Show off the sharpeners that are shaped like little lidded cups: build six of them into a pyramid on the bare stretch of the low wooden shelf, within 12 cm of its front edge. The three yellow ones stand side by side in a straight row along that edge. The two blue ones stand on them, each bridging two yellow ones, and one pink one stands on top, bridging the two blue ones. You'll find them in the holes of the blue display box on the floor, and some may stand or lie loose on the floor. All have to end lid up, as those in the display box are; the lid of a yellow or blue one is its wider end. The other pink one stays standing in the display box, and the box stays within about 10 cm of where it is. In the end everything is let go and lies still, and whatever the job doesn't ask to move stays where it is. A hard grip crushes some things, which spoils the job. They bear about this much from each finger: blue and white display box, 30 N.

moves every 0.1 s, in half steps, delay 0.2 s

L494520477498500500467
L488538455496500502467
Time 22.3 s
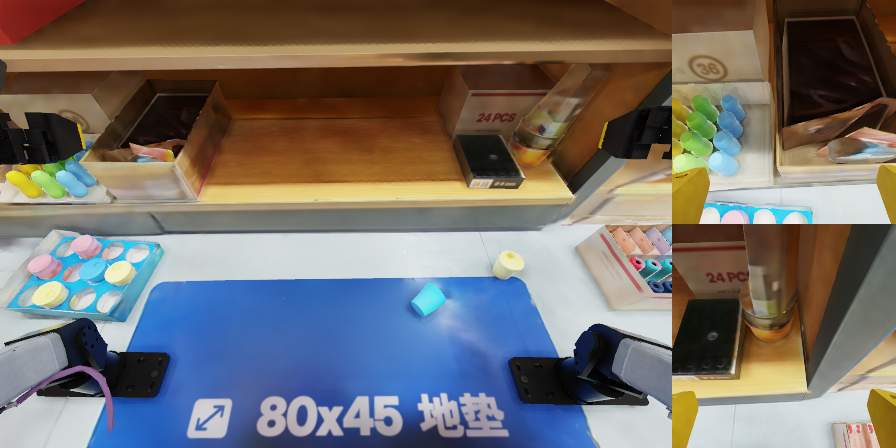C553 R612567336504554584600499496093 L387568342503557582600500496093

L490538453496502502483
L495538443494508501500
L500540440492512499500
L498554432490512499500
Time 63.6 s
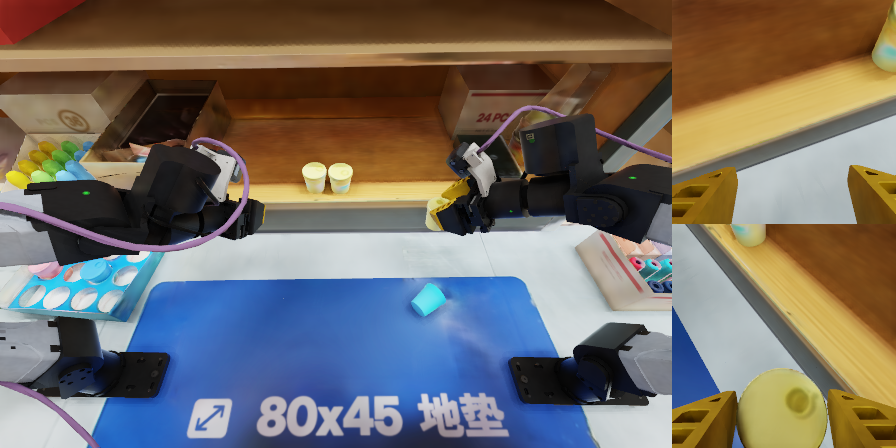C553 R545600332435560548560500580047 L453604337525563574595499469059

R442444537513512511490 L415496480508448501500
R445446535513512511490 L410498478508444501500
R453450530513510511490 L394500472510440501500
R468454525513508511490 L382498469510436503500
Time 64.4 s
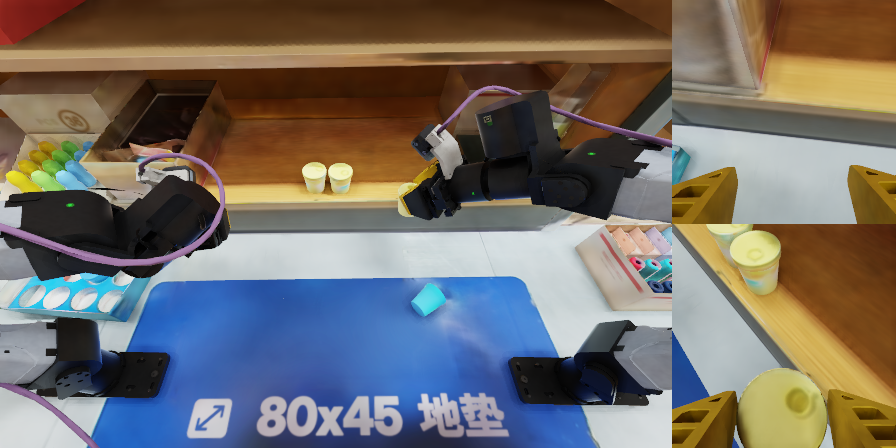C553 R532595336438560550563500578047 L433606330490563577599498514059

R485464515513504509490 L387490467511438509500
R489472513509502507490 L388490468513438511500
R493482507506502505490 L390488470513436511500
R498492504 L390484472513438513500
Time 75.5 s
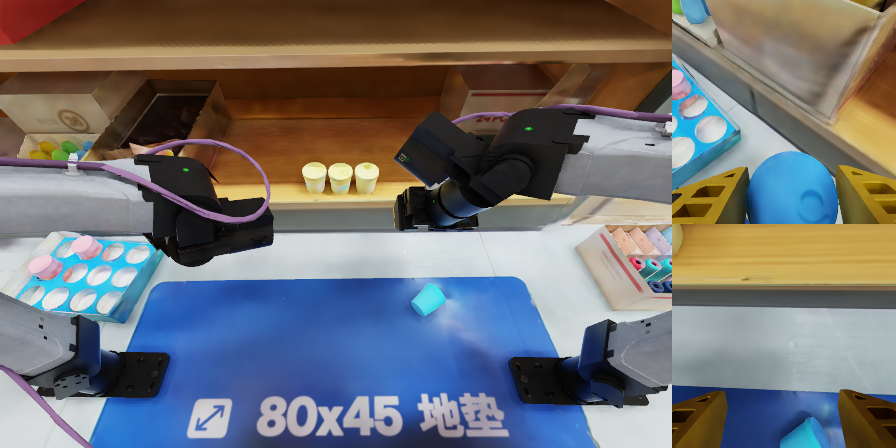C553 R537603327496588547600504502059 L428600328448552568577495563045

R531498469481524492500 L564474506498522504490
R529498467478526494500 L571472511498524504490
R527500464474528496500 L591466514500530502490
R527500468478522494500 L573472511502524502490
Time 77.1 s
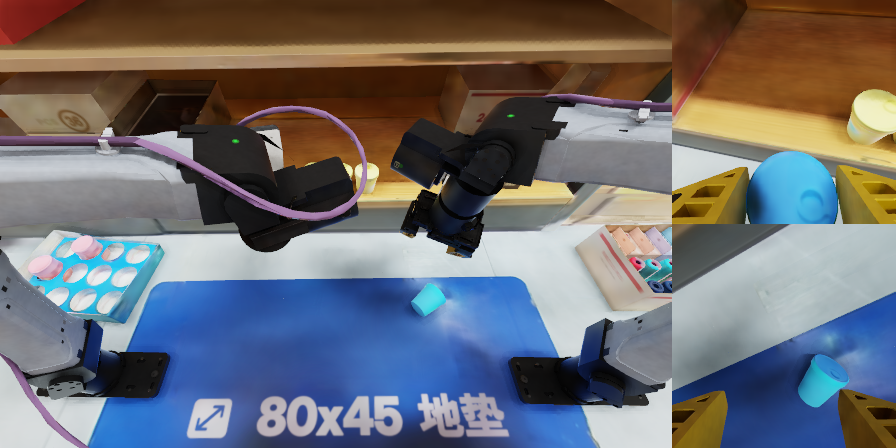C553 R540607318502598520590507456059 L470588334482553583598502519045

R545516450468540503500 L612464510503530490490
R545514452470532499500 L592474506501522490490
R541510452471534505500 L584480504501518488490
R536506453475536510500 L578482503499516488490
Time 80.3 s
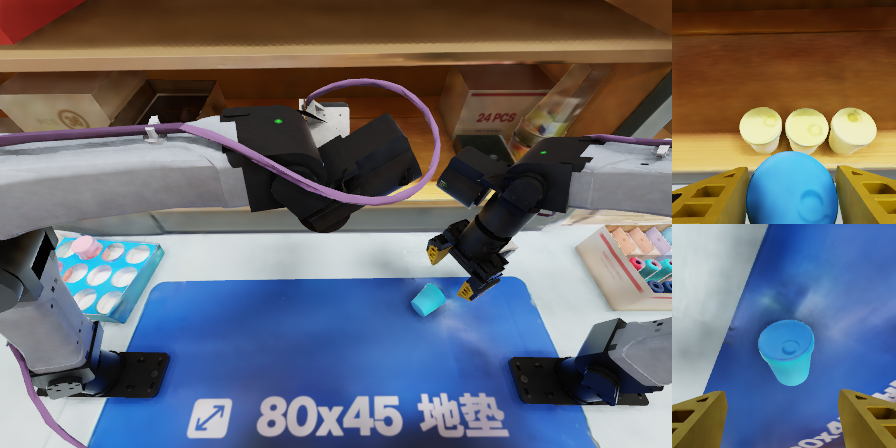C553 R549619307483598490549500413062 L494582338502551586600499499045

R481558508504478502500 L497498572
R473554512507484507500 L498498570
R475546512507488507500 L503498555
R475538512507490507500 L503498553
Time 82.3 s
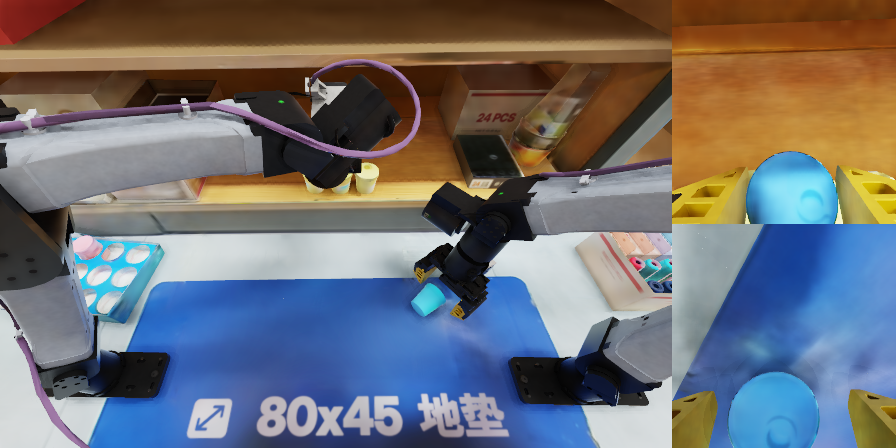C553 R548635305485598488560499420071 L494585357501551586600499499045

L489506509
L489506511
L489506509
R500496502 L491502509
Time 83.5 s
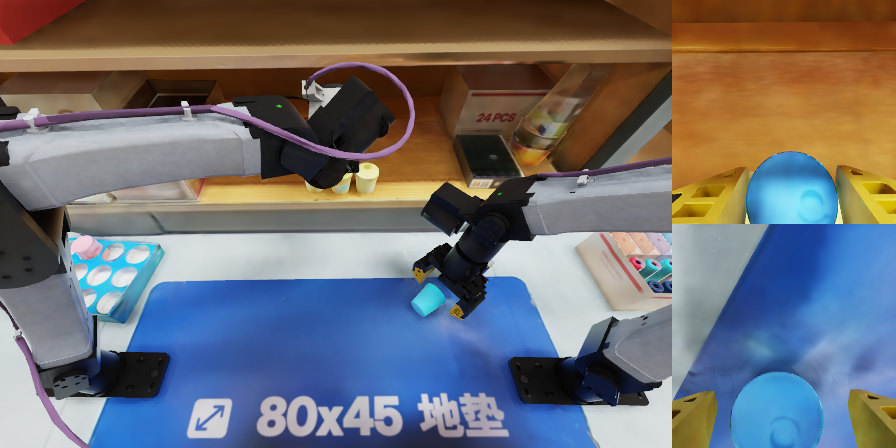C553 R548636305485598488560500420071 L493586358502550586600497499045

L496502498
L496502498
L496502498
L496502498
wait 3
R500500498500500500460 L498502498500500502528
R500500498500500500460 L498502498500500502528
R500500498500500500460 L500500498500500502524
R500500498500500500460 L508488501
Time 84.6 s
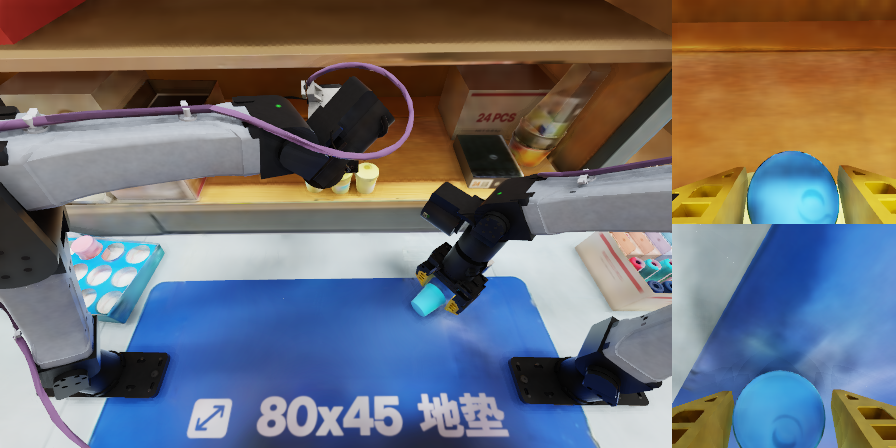C553 R548635305485598488560500420049 L492587358501551586600499499059

R500500498500502500460 L512484503505500492500
R500500500500500500460 L512484503505500492500
R504474496 L511482485505500492500
R509448495502498498490 L511482467505502492500
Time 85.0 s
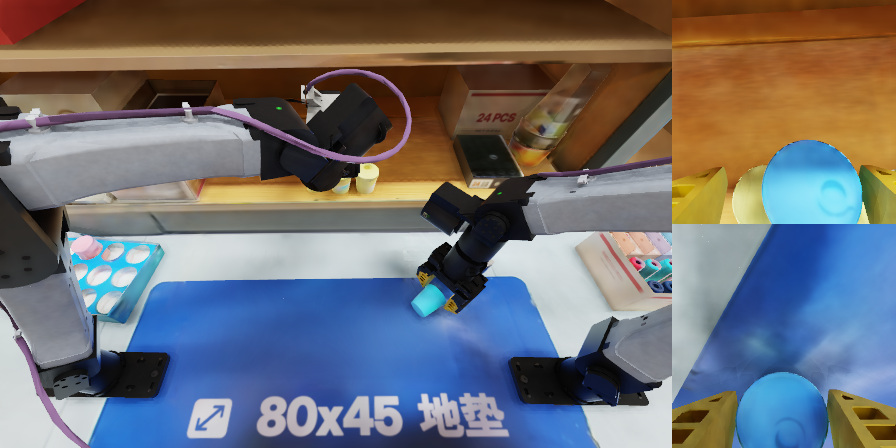C553 R548635305485598488560500420047 L491589358499553585600502499072

R508432505509486491490 L501484448505500492500
R505432514516474483490 L493484425505500492500
R506448517518466478490 L465492422507498495500
R513462515519464472490 L440500432510496497500
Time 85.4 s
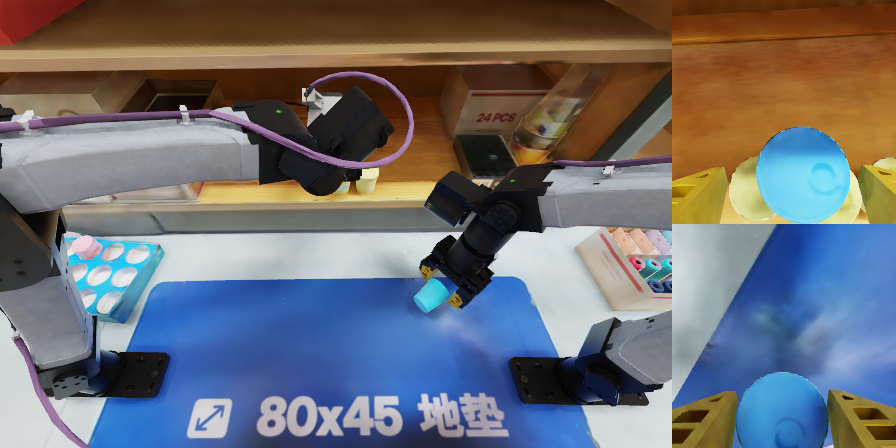C553 R547628306485598490563502422047 L492588354502553585600500498072

R519478512515470473490 L436502452512494497500
R515484515514474475490 L437500468515490493500
R512490517514474475490 L440496474517486490500
R508488521516474475490 L430502473517484488500
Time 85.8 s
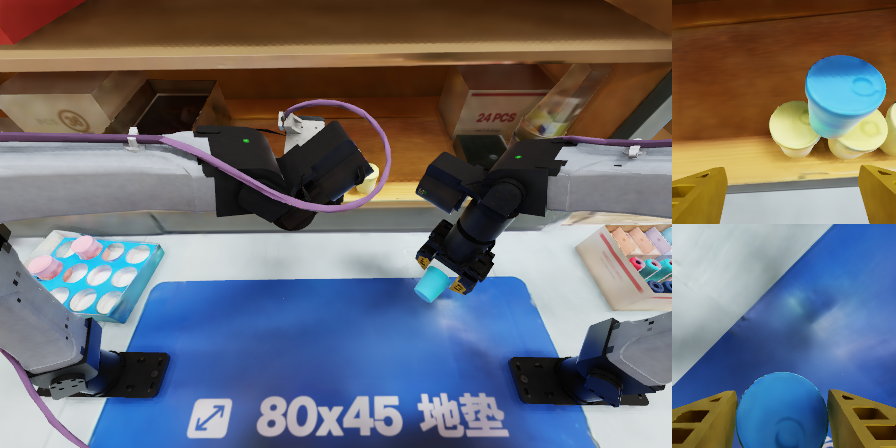C553 R545619308492600498574505433047 L483590343501553585600504496072

R506492517514478479490 L450496481515486487500
R506492519514480481490 L445494483515482487500
R506492521516478481490 L439496482517478488500
R502488524518476482490 L422506477515476491500
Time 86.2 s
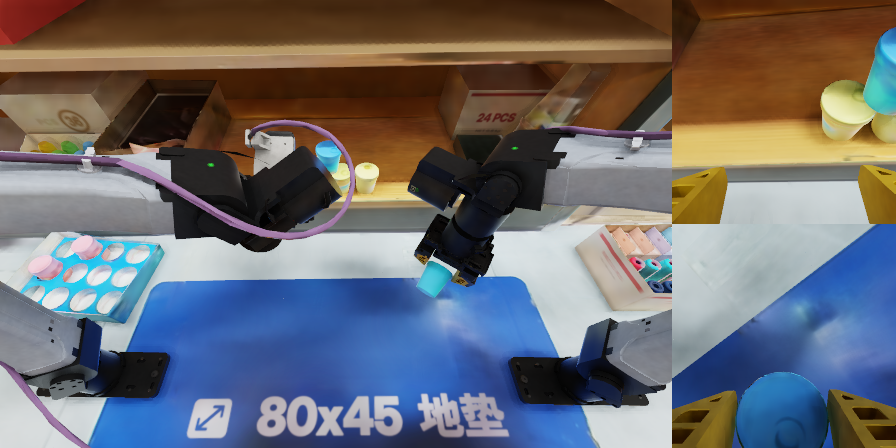C553 R545616309499600505582504442047 L472593339497551586600504501072

R502492522516480483490 L432504480514480495500
R500492522518480484490 L426502479512476497500
R500492522520478482490 L418504476512472501500
R498488524522476482490 L402508471512468503500
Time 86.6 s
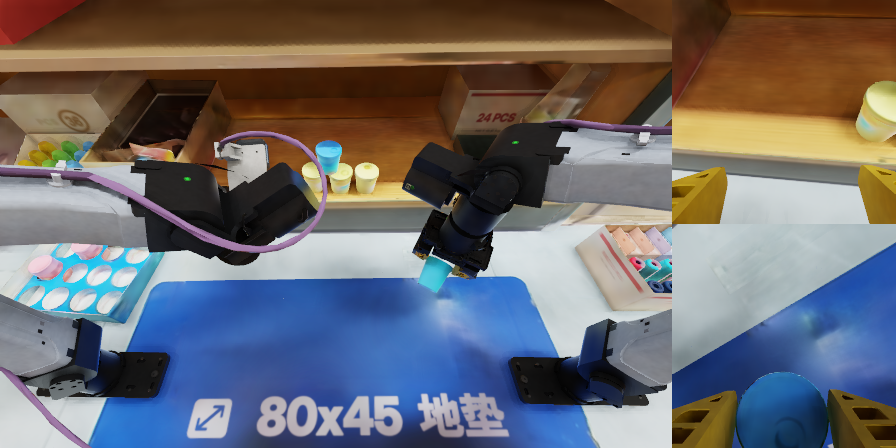C553 R544613311502599511587504451047 L463594336492547588599498510072

R498490524518480484490 L416506474510474505500
R497490528520480484490 L410504474509472507500
R497488528522478484490 L406502471511468507500
R495486528524474484490 L394504470511464509500
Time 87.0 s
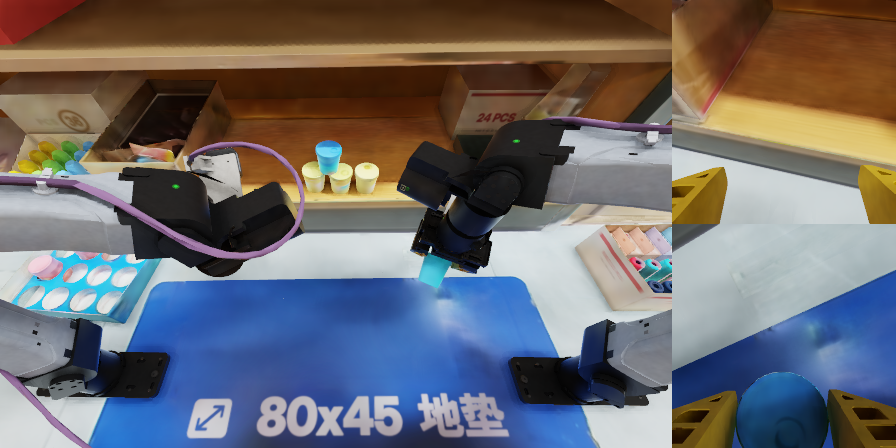C553 R543611312505598519592503460047 L452596333481547586597497523072

R496488526519480488490 L412502476511472511500
R493484530523478488490 L410504478511474511500
R491480531527476490490 L404508479511472511500
R487476533529474491490 L398510479509470513500
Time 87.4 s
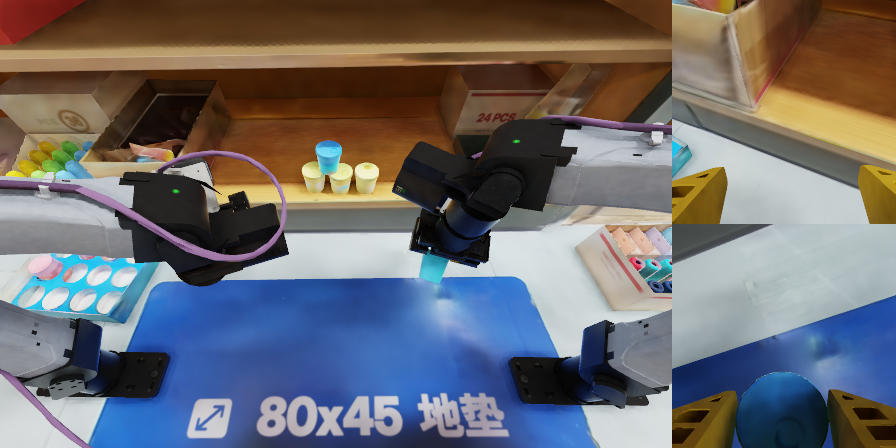C553 R542609313507596527596501471047 L441598329469546583593496537072

R483470537533472495490 L395510484511470513500
R478464540534472499490 L392512490511470513500
R474460542536472501490 L396512492509472513500
R474460542538472503490 L400512497509474513500
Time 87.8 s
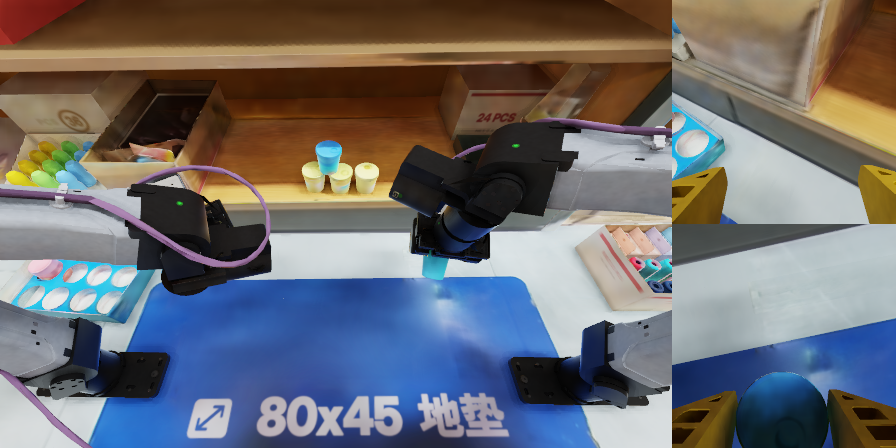C553 R542608314509594534599497483047 L429602326456544578586496550072

R474462542538472503490 L401514501509476513500
R476464540536472503490 L407514504509478515500
R479468536536472503490 L413516508511478511500
R479472536536472503490 L419516513511478511500
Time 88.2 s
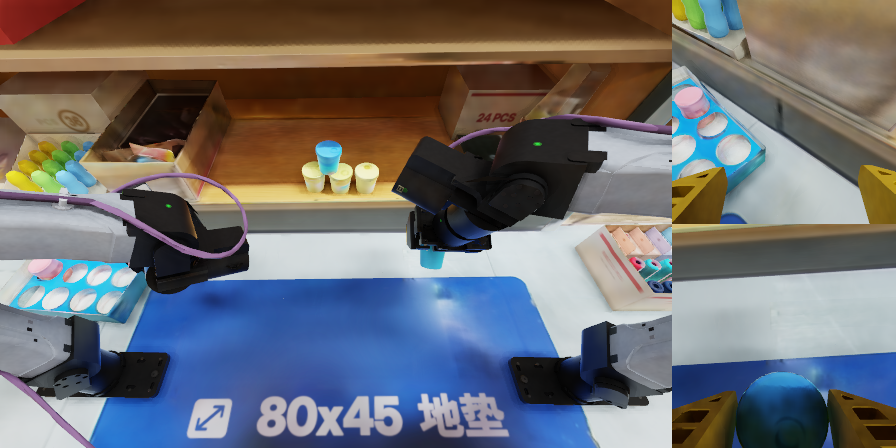C553 R540603317502589546600499497047 L413606325442542570577499564072

R477472534536472503490 L420516515511480511500
R477468536538474505490 L420516515509480513500
R476466538537474507490 L420514517509480513500
R476466538537476509490 L424514517509480515500
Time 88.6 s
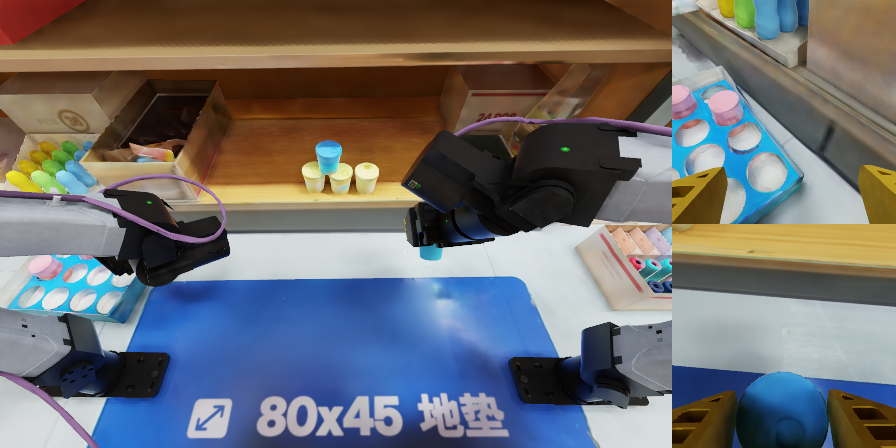C553 R539600319495584555599499512047 L399610325431539561565498576072

R474462540539472512490 L422512513506476517500
R472458542541470514490 L423512511506474517500
R474462540537476513490 L437508508506478517500
R470454543537474517490 L438508502504474518500
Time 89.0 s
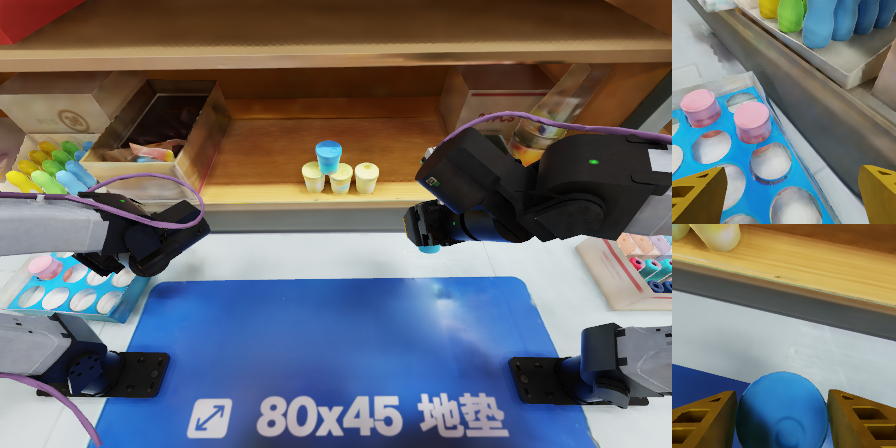C553 R537597321484577562596498527047 L386614326421537549552497585072

R468452545538470520490 L436510496504470518500
R460444546540464524490 L450508493500476518500
R450434546542460526490 L474502496501488516500
R442426545543458530490 L492494499503498512500
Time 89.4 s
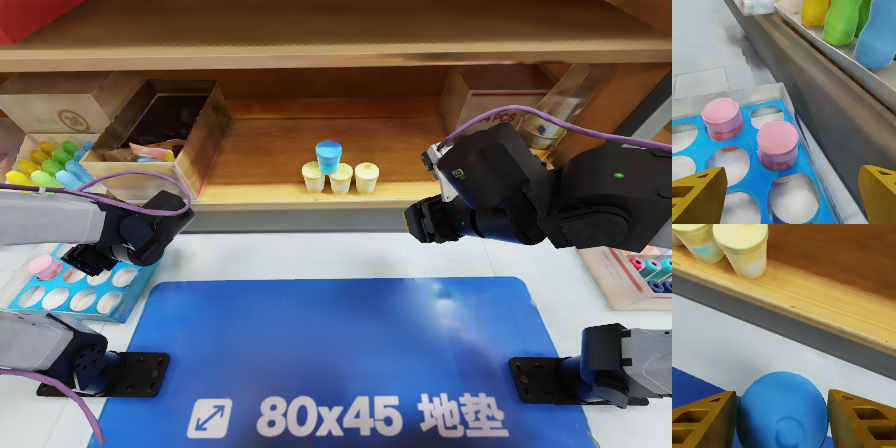C553 R536594324473568568591497540047 L375617326413534535537497593072

R440424543543456532490 L496492502503500512500
R444426541541456534490 L496492502503500510500
R446422541541454538490 L498492502503500510500
R448426545541456538490 L498494500501500508500
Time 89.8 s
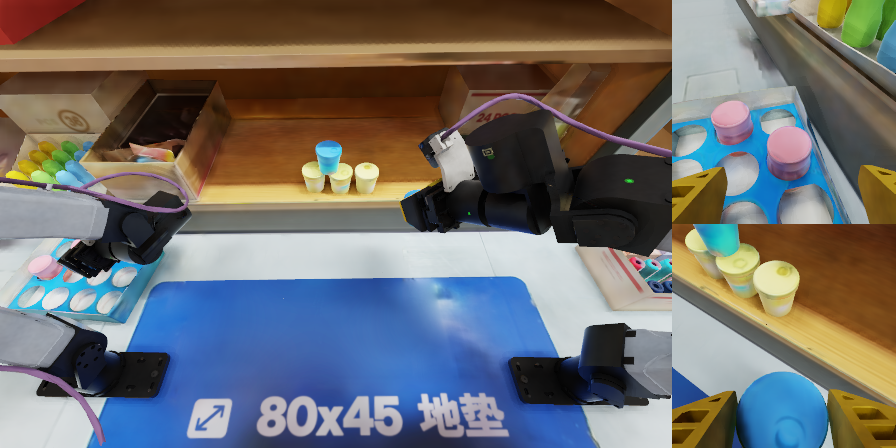C553 R532589328455557569582497557047 L373617325411532532534498594072

R450432544539458538490 L498496500501500506500
R453440536535466533490
R455454532528474525490
R457468526520482518490
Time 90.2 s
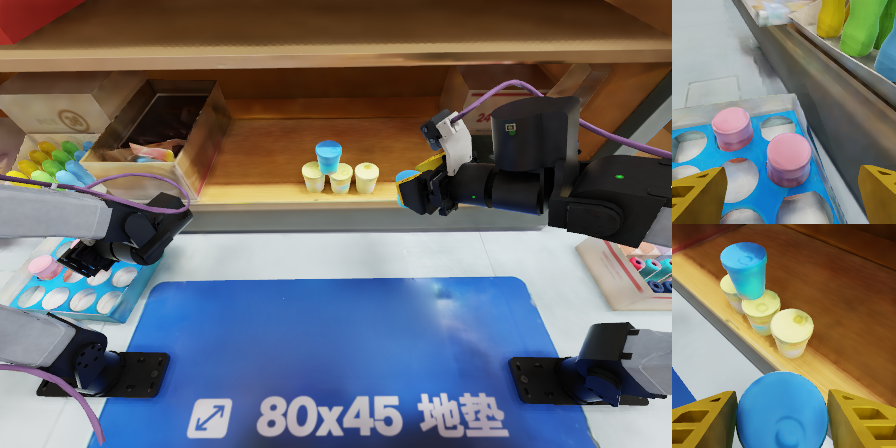C553 R529584334437543565572499570047 L373617325410528532533498594072

R465472527519490516490
R469468529517494516490
R473462534518498518490
R473458536518498518490
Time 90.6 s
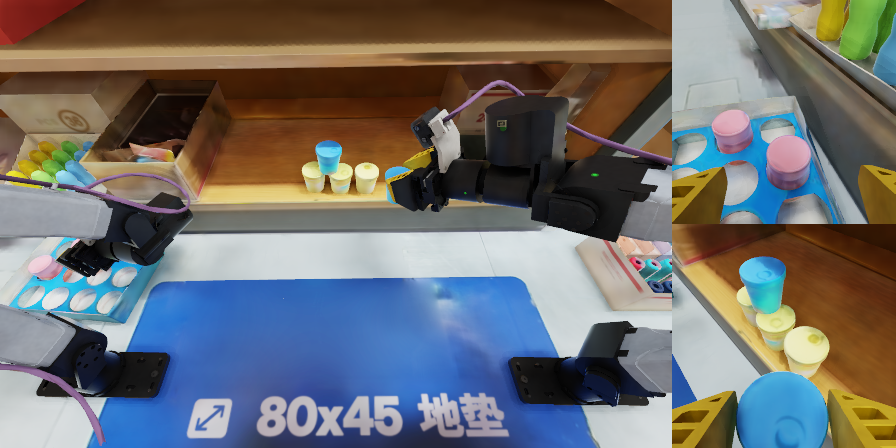C553 R525585336431540560565499576047 L373616325410528533533498594072

R475454536518498518490
R477448532518500518490
R479442530520500518490
R481442528520500518490
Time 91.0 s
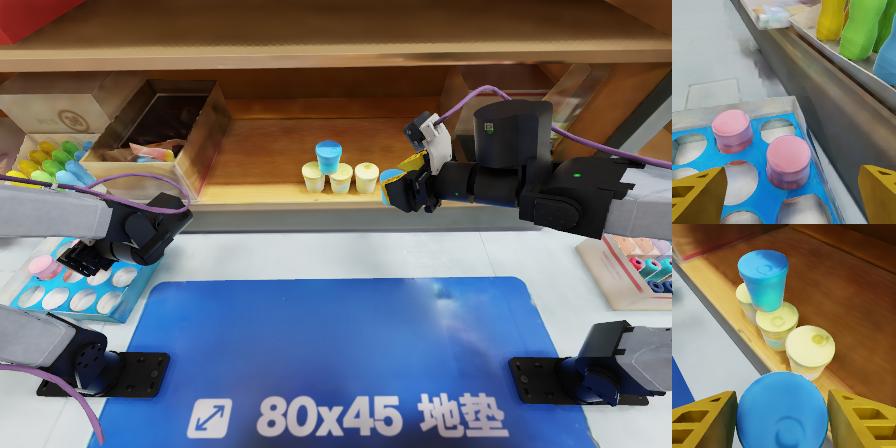C553 R523587337431541559565500576047 L373616325410528533533498594072

R483444527520500518490
R483448527518500518490
R483448527518500518490
R486450523518500518490
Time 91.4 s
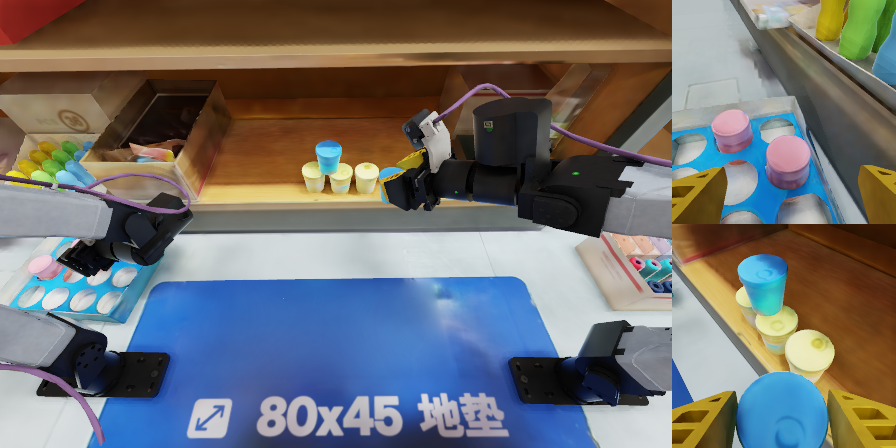C553 R522586337430540559565500576047 L373616326410528533533498594072

R488454517517500516490
R491462511513500511490
R493472507509500509490
R495482506505500507490
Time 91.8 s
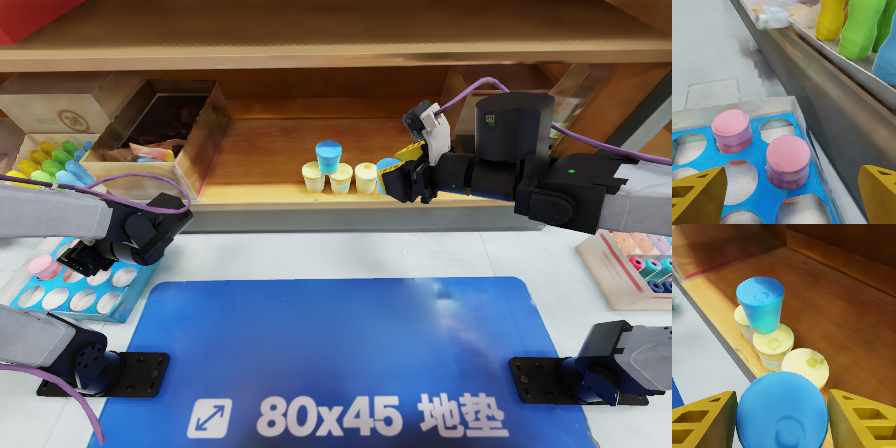C553 R521583340429535561565499576047 L373616326410528533533498594072

R498492504
hold
hold
R500506498
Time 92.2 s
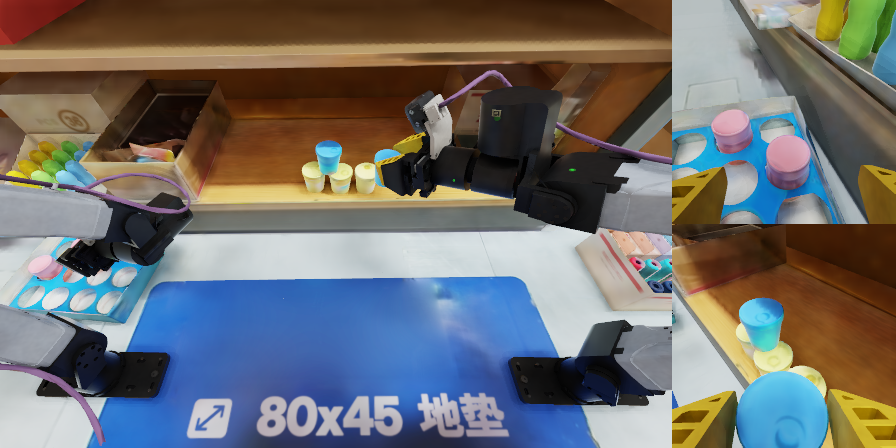C553 R520579341427529562565498576047 L373616326410528533533498594072

R500504498
R502504498
R502504498
R500504498
R500504498
R502504498
R502504500
R480502520 L484510519498500500493
R458498540 L468518537500502500493
R458496542 L468516543
R458498540 L465510549514502495500
